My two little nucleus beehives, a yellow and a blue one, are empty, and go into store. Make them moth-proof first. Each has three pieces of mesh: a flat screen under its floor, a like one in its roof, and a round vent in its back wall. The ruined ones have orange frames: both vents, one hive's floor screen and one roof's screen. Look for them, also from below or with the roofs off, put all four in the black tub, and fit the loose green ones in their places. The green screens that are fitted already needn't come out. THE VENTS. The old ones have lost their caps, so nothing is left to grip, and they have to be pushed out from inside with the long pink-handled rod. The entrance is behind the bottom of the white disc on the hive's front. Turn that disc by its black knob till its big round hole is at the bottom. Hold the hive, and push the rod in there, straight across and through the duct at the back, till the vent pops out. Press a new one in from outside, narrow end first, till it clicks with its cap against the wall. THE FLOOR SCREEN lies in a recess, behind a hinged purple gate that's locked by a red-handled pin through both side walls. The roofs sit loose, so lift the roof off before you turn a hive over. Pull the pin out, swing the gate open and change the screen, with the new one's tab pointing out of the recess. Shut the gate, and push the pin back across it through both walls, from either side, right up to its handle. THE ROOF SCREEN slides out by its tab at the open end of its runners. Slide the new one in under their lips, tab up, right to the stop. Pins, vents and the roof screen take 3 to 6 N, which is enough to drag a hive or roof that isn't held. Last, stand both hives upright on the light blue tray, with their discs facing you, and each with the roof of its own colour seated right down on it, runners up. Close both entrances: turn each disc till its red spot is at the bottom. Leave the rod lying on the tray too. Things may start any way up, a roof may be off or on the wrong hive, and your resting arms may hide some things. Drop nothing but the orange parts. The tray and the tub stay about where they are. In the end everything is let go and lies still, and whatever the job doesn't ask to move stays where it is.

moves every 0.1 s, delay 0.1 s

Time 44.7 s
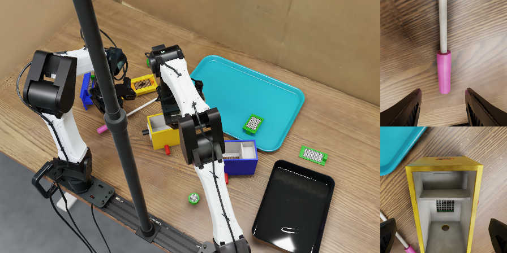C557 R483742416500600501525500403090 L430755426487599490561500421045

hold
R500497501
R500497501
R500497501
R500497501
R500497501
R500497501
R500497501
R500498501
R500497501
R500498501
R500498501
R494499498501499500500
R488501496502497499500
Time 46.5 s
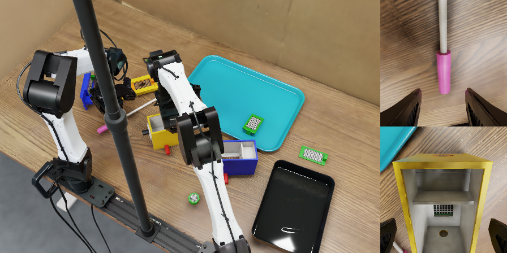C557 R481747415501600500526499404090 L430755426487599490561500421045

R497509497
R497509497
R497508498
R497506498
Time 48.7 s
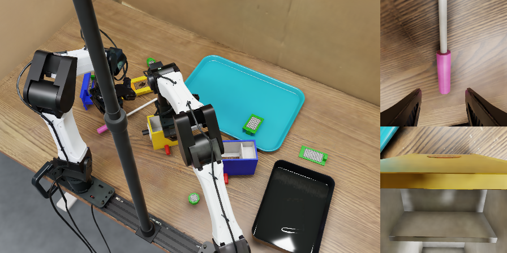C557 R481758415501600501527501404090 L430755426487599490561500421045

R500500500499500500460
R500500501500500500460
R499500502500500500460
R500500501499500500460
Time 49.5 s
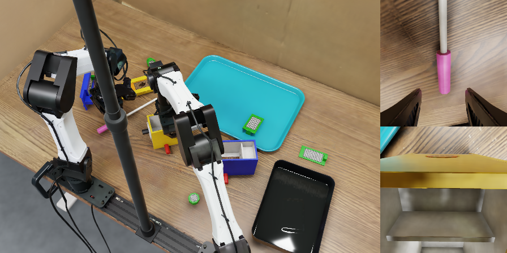C557 R481757415501600501527501404070 L430755426487599490561500421045

R499503501
R500504500
R501504499
R500503499
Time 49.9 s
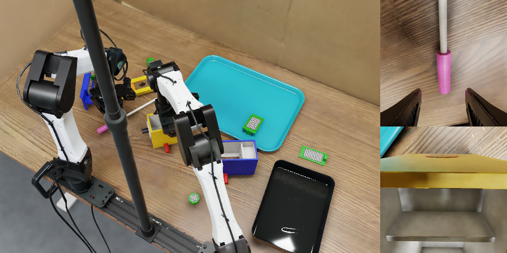C557 R481757416501600501527501404070 L430755426487599490561500421045

hold
hold
hold
R499486503503500501490 L499501490497498497500
R498472505505500502490 L499502481495496494500
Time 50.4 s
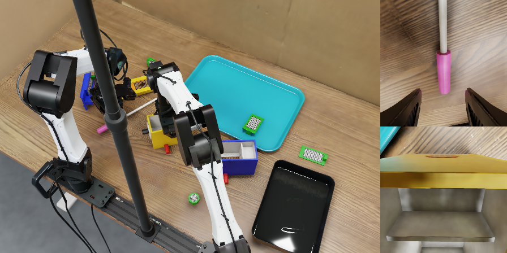C557 R481758416502600501527500404070 L430755425487599490561500421045

R498467505505500502490 L504494478497495489500
R498465505505500502490 L509485476500494484500
R503462503504500506490 L515473478504493479500
R507460502502500509490 L520469477504492475500
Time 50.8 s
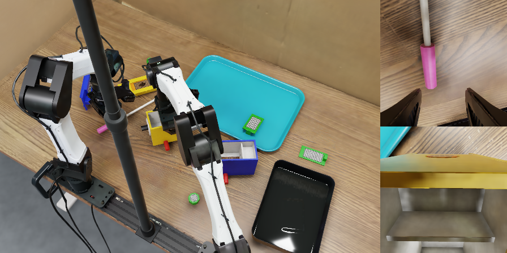C557 R480752416501600501527501404070 L432751420499599489564492423045

R507464496501500513490 L523468475504492473505
R509465497502501517490 L525468475503492472505
R510467491501502520490 L526468475503492472500
R508468485499502523490 L526468476503492472500
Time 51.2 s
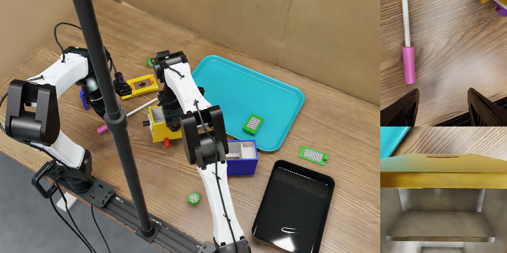C557 R484746414489599498525501403070 L438739413524597496565481427050

R506469483499501525490 L526467476503492471500
R504468482499501527490 L526466476503492471500
R502468482499501528490 L527465476502492471505
R501467481499501529490 L527465476502493471505
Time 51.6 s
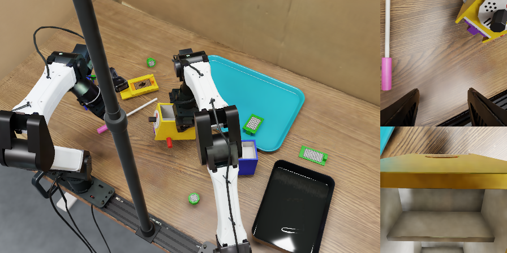C557 R487742411471596495520501402070 L444729407545589503564470429051

R497473482498501527490 L526465477502493470500
R494478482497502525490 L525465477502493470500
R492481487499501519490 L519476483499495478500
R492484489500500513490 L520480485499497480500
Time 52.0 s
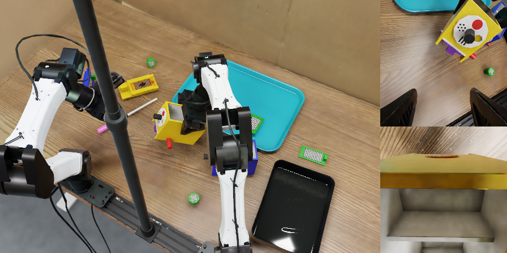C557 R489739406452587491516499401070 L450717401566574512559459431054

R494484492502500510490 L521483487499499482500
R496485492502500508490 L519486489499499484500
R497485493502500507490 L519494490497499488505
R498484495503500506490 L518503494495497491505
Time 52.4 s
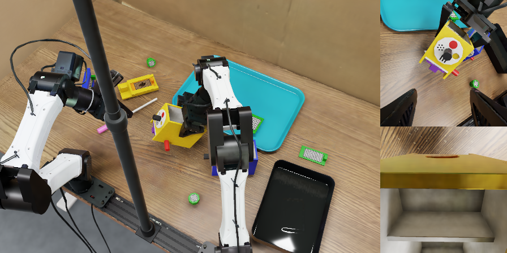C557 R488739405448584489516497401070 L456711399576563517554454429056

R498484496503500506490 L513509495492496494500
R498484496503500506490 L509510497491496497500
R498484496503500506490 L507509501493497498500
R498486496503500505490 L507508502495498499500
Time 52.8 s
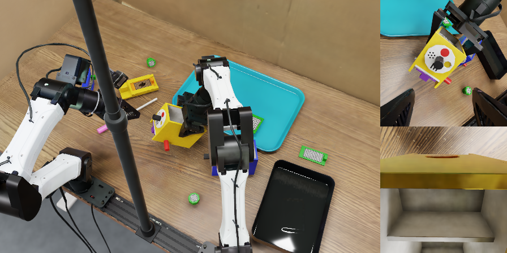C557 R488738404446584489517498401070 L460711398580559516551449431059

R498490498502500503490 L506510503495498500500
R499496499 L506510503495498500500
L505510501495498500500
R500502500 L504510498495498500500
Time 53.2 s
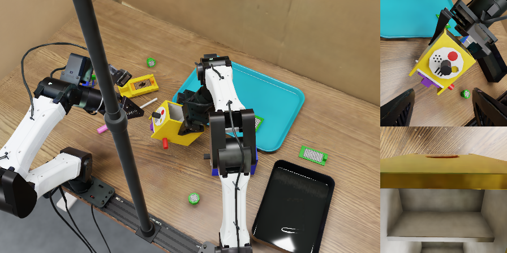C557 R487734404443582491517501401070 L463712400580558515552447433059

R500502500 L502509497496499500500
R501502500 L500508498497499500500
R501502500 L500506499
L500506499
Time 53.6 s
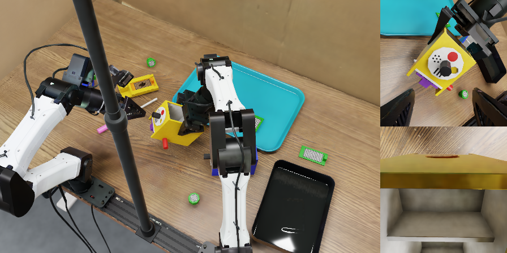C557 R487734404443582491517501401070 L463712399580559514552445435059

L500506499
L500506499
L500505499
L500503499
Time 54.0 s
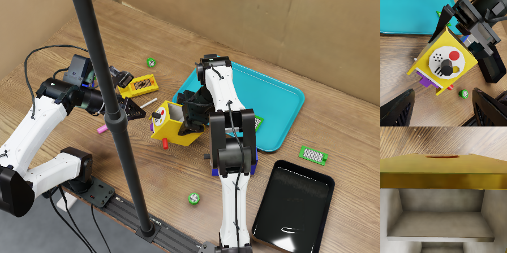C557 R487734404443582491517501401070 L463714399580559514553444436059

hold
hold
hold
hold
